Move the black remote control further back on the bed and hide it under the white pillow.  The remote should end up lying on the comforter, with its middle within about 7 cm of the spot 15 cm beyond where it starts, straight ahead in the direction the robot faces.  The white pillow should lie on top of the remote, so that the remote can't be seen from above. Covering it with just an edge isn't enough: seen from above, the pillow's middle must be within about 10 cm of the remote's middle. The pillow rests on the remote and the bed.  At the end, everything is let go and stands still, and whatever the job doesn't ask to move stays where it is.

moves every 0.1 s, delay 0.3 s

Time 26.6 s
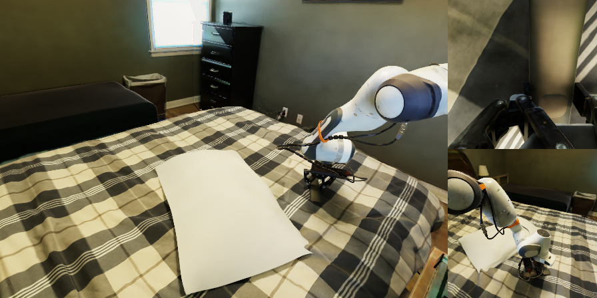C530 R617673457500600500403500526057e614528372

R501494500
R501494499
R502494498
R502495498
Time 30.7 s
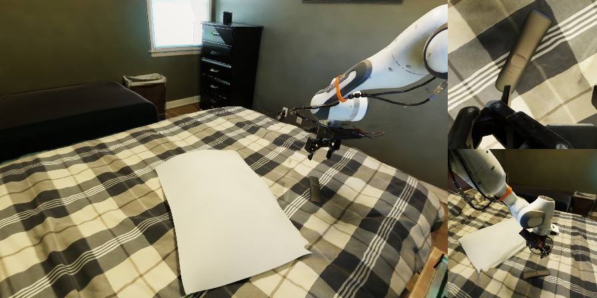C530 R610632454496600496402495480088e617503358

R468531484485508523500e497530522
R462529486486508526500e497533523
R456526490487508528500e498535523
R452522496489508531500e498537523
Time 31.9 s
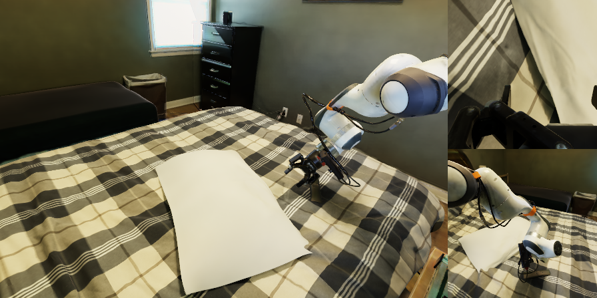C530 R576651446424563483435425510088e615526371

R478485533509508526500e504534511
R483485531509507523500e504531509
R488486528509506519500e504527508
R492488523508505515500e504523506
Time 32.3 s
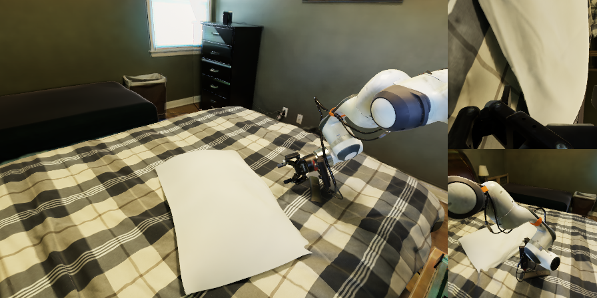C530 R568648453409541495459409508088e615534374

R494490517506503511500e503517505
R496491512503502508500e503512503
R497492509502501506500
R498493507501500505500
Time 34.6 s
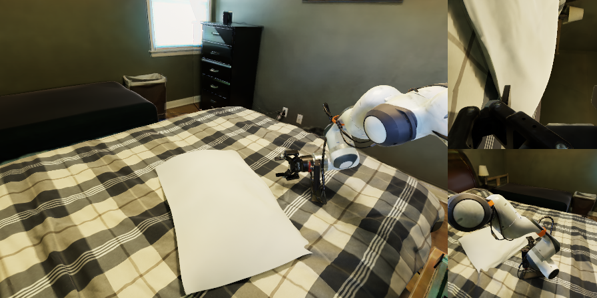C530 R563647461403522504478402502088e616545377

R471527506
R468520507
R467515507
R473510507501502498500
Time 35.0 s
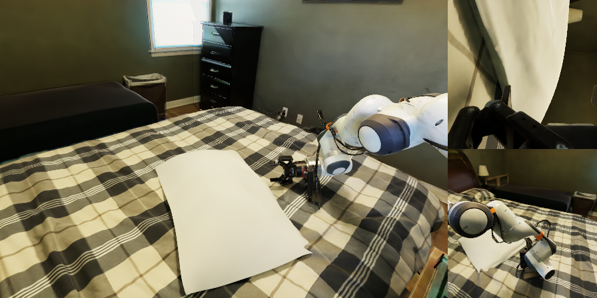C530 R556654460402521503479402502088e614551377

R477508507501502498500
R481507507501502497500
R484507506500502497500
R485506506500502497500
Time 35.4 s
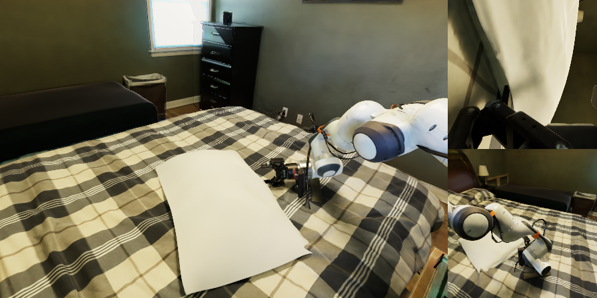C530 R548656461402520503480402501088e612554376

R488506505500502497500
R489507505500502497500
R489507505500502498500
R488507505500502498500
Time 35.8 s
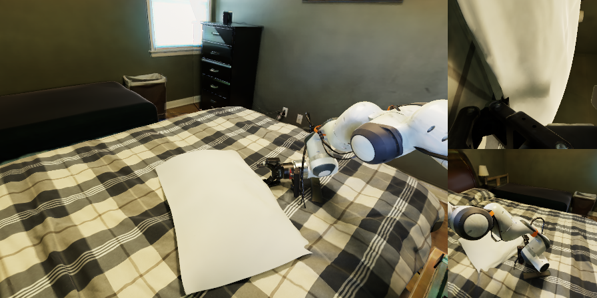C530 R544656461402521503479402501088e610555376

R488507505500502498500
R491507504500502497460
R493507504500502497460
R495507504501502497460
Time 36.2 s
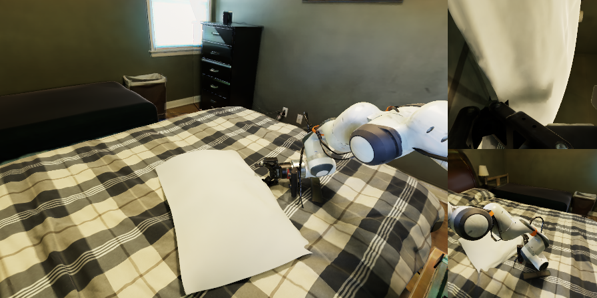C530 R542656461402520503480402501088e610556376

R495504504501502498460
R494501504501502498460
R494500504501501499460
R493499503501501499460
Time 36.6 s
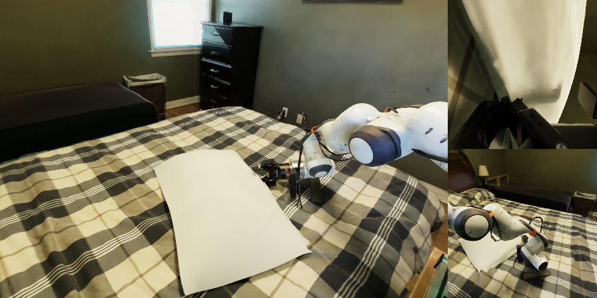C530 R542658461402522503479402502055e609557376

R496501502500501498460
R499504500500501498460
R501505499500501498461
R502505499500500498461
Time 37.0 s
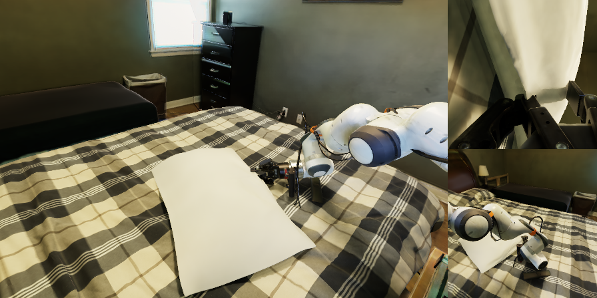C530 R540656463402521504479402501040e609557375

R502504499
R502504499
R502504499
R502504499
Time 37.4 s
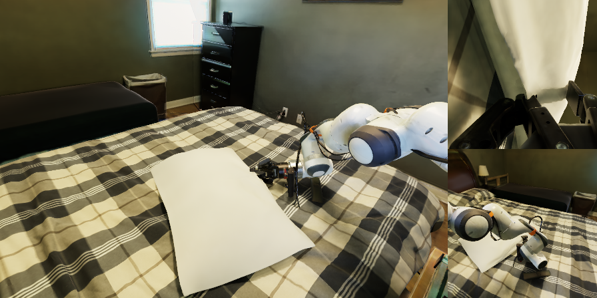C530 R540657463402521504479402501039e609557375

R502503499
R502503499
R502503499
R502503499
R502503498
R502502498
R502502498
R502502498
R502502498
R502502498
R502502498
R502501498
R501501498
R501501498
R501500498
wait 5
R502491500
R504482500
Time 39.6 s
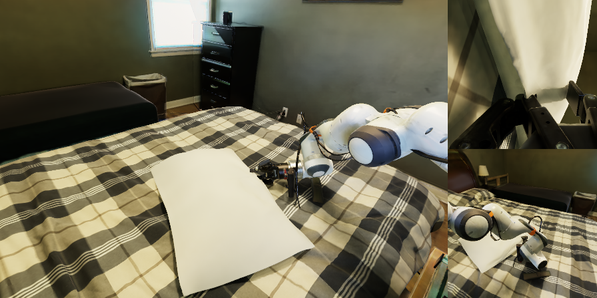C530 R540658462403523504477403501039e609556375

R508468501
R512456502
R520448504500502501490
R526443505499504503490
R534447506498505505490
R540452506498506506490
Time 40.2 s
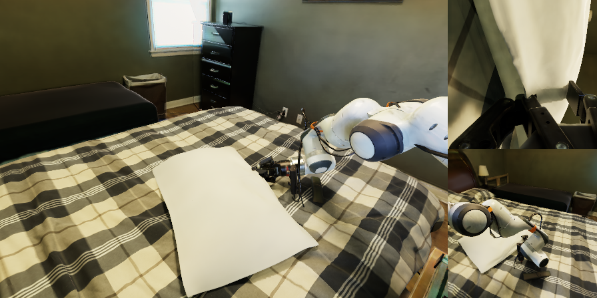C530 R543652462404527503473404500039e609550375

R536460505498506507490
R538466506498507508490
R540470507499507509490
R539472508500507509490
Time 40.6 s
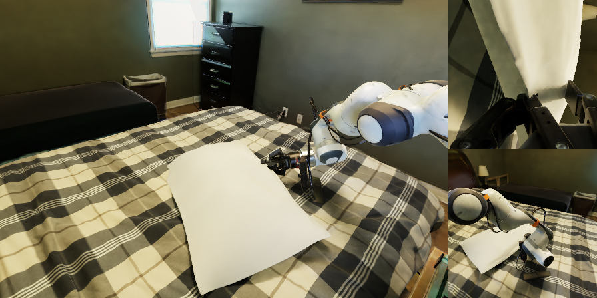C530 R554644464405530506470405501036e610540374

R542474510501507509490
R544475511501507509490
R542476512501507508490
R543477512502508508490
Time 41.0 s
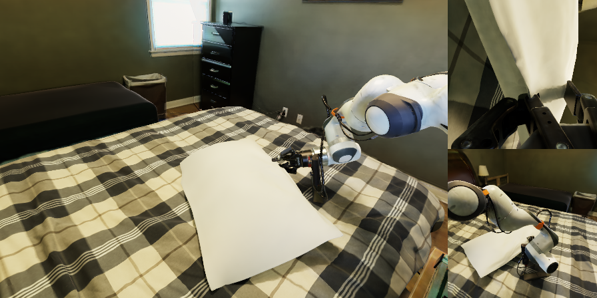C530 R567642464405530511470405504034e614536375

R543478513502508508490
R541478513502507508490
R543479513502507508490
R544479514503508508490
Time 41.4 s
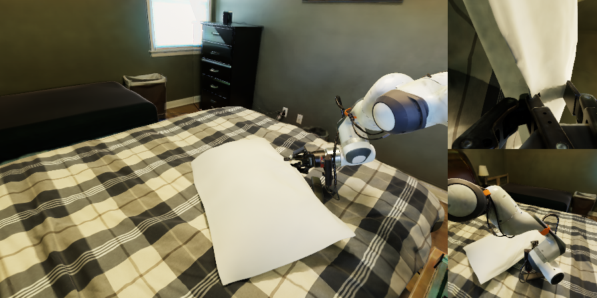C530 R581641466406530516471404506033e619534375

R542480514503507507490
R544480515503508507490
R545480515503508507490
R543480515503507507490
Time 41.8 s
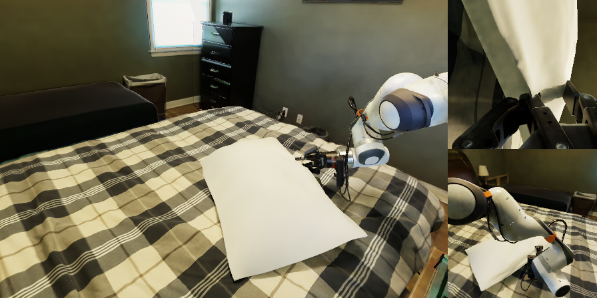C530 R594641467407529522472404508032e624534376

R544481515503507507490
R545482516503508507490
R543483515503507507490
R544484516503507507490
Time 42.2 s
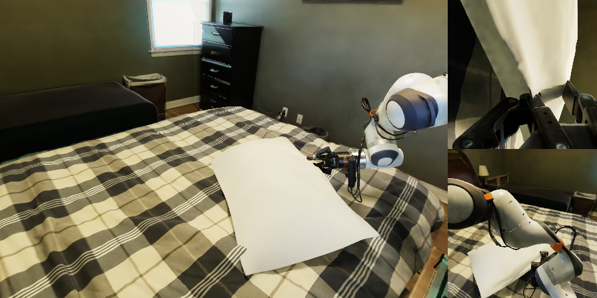C530 R608640469408529527472404510031e630533377

R546484516503507508490
R544485516503507508490
R545487517503507508490
R546487519503507507490
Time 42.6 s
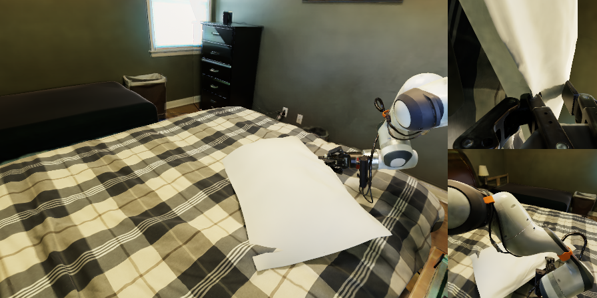C530 R621639470411530533472404511031e635533377

R543488520503506507490
R545489522503506507490
R546491523503506508490
R539492522503506508490
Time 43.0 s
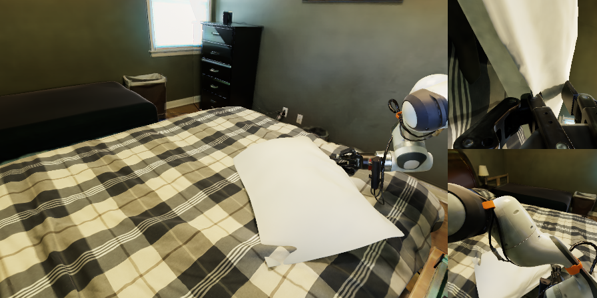C530 R635639470413530539473404512030e641534377

R535497521503505508490
R532502521503505507490
R523507521503504507490
R516512520504503507490
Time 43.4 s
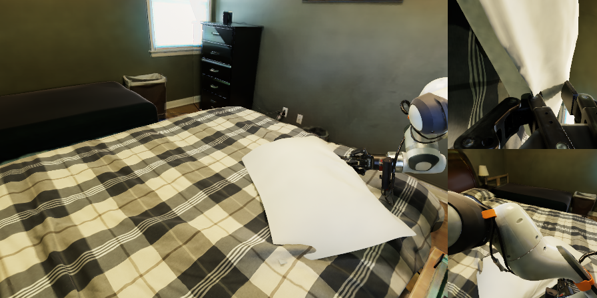C530 R647639472415529543474404513029e646537378

R509513518504502507490
R505514517504502507490
R502513517504501507490
R500512516504501507490
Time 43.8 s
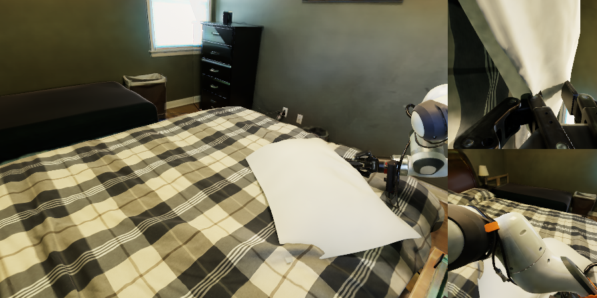C530 R652643473416529545475404514030e650541378

R498508516504501507490
R496506516504501507490
R495504516504501506490
R494504516504500506490
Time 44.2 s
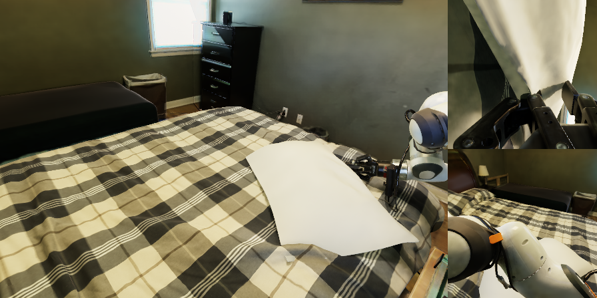C530 R654649473416529546475404515030e651546378

R493502516504500506490
R493502516504501507490
R493503515504501507490
R493503515504501507490
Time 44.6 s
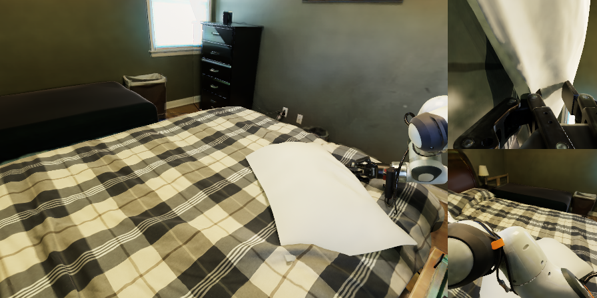C530 R655651473416529546475404515030e652548379

R493501515504501507490
R493500515504501507490
R493499514504501506490
R493499514504501506490
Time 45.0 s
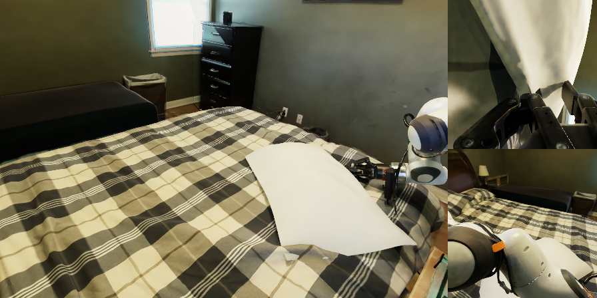C530 R655652473416529545475404515030e652549379

R493499514504501506490
R493498513504501506490
R495497510504500505490
R496496507503499503473
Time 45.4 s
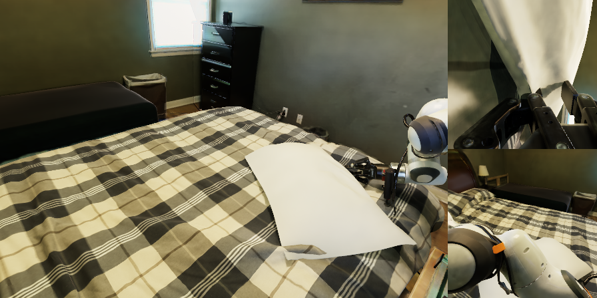C530 R654653474416528546476404514029e653551379

R498495504502499502474
R499495502501499500475
R500495500500500500476
R500495500500500500476
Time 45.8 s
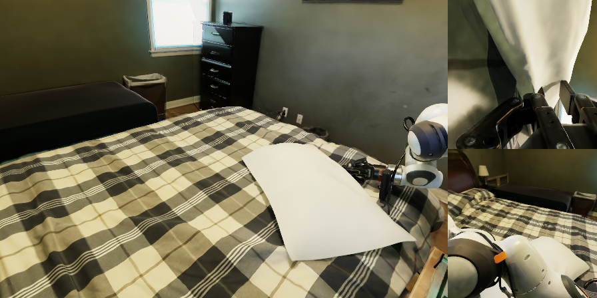C530 R653653477415523548480403512024e654554379

R501495499
R501495499
R501495499
R501495499
R501496499
R501496499
R501497499
R501498499
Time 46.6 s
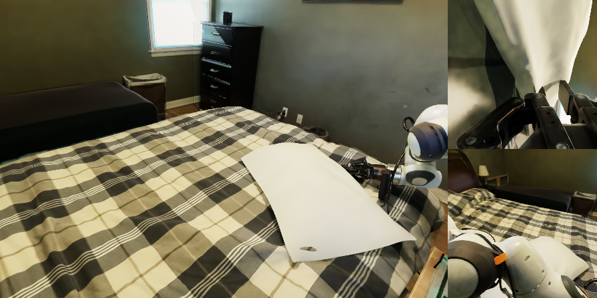C530 R653653477415522547481403511023e655555379

hold
hold
hold
hold
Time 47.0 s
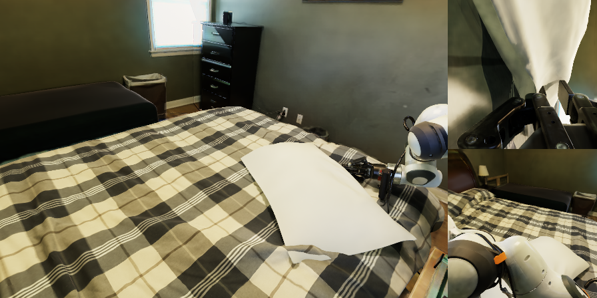C530 R653652477415522547481402511022e655554379

hold
R500502499
R500502499
hold
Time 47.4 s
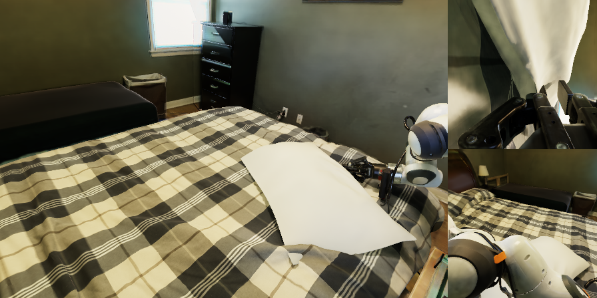C530 R653651477415522547481402511020e654554379

hold
R499501500500500499540
R499501500500500499540
R499501500500500499540
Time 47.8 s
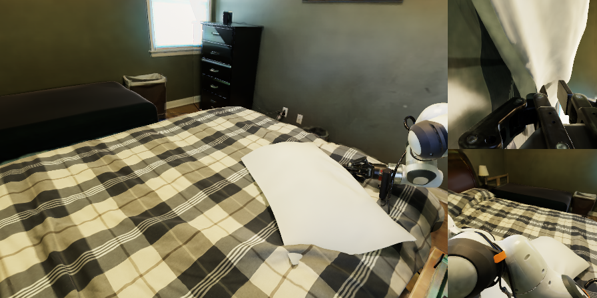C530 R653652477415522547481403512020e654553379

R499500502501500500540
R500499502501500500540
R500499503501500500540
R501499503501500500531
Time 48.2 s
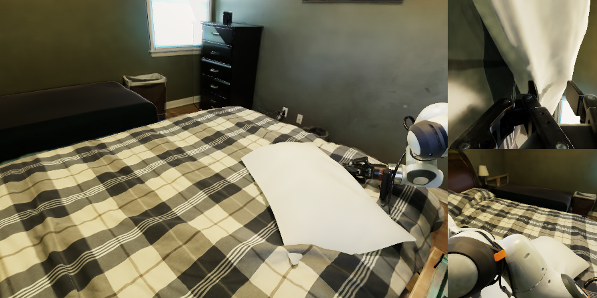C530 R653652476415523547480403512048e654553379

R501499502501500500521
R500499502501500500512
hold
hold
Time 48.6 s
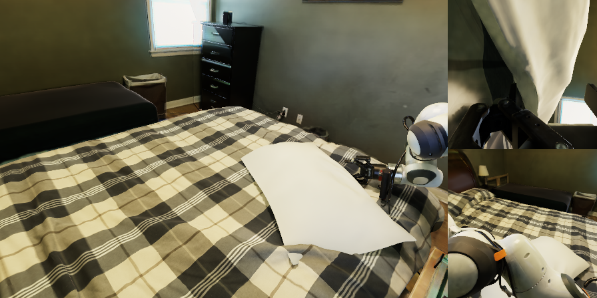C530 R653652476415523547480403512085e654553379

hold
hold
hold
hold
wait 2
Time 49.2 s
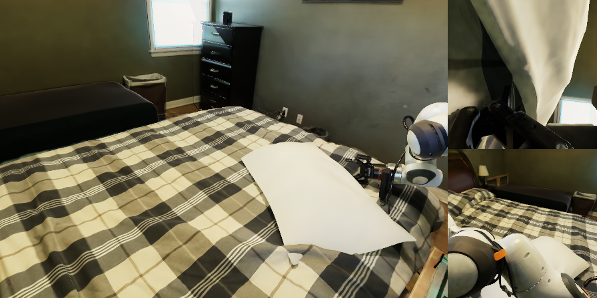C530 R653652477415523547480403512088e654553379

R507499496500502501500
R512499492500503501500
R520497486500505501500
R525495480500507501500
R528490475500508501500
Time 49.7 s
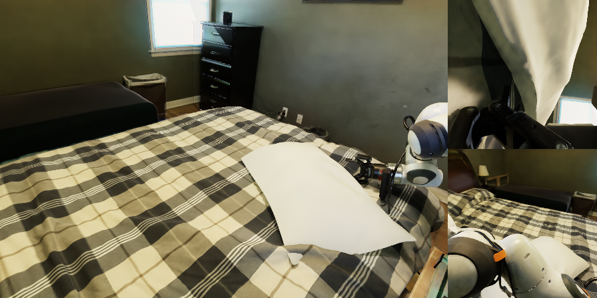C530 R654652477415523548480403511088e655553378

R530485472500509501500
R526477473500508501500
R523470475500507501500
R516463479500505502500
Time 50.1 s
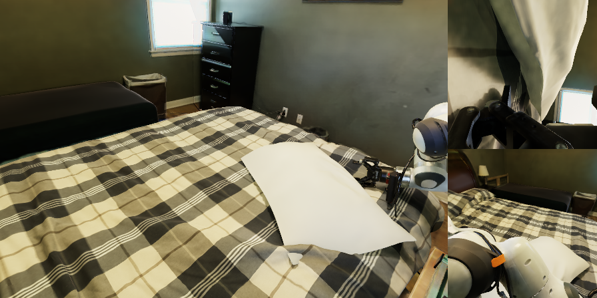C530 R663652472419524553480403513088e657550378

R510459482501503502500
R505460485
R501464487
R498474488
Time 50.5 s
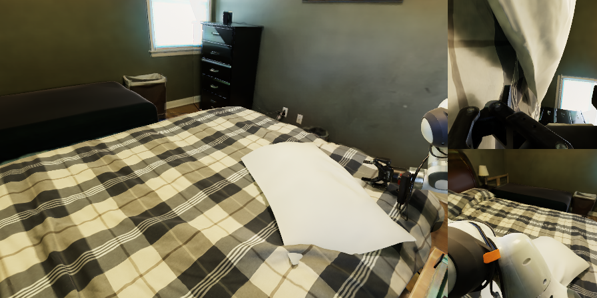C530 R670645468422524558481403514088e658542376

R496483489
R495490490
R494494490
R495495491
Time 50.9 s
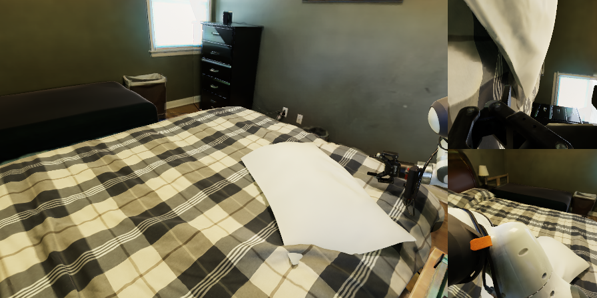C530 R672638467423523559481403513088e658537375

R496495493
R498495497
R500496500
R501497502
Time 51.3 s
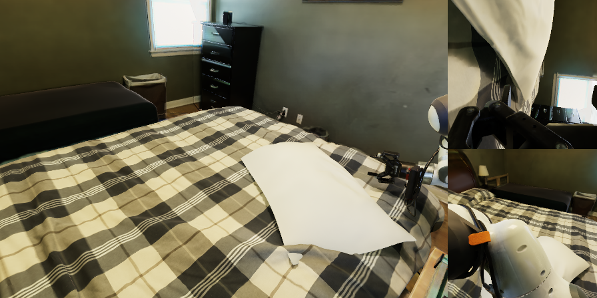C530 R670637465422523558482403514088e657535375

R502499503
R502501502
R501501502
R501502501
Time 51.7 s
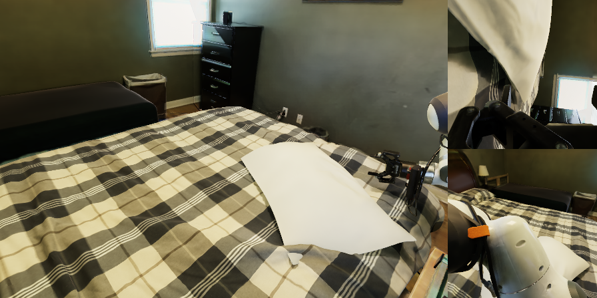C530 R670636464422523558482403514088e656534375

R500502501
R500502501
R500502501
R500502501
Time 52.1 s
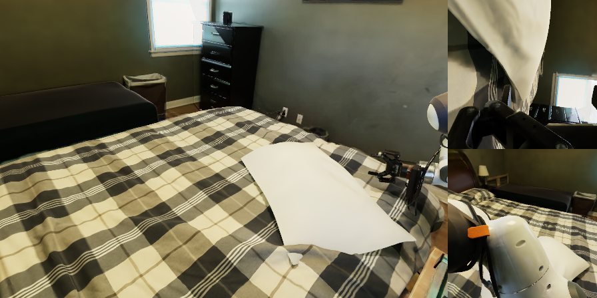C530 R670636464422523559482403514088e656534375

R500502501
R500502501
R500502501
R500502501
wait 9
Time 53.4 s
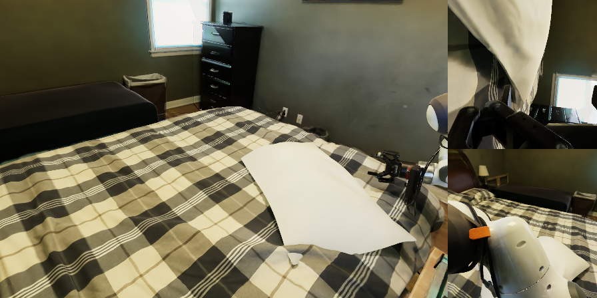C530 R670636465422523559482403513088e656535375

done
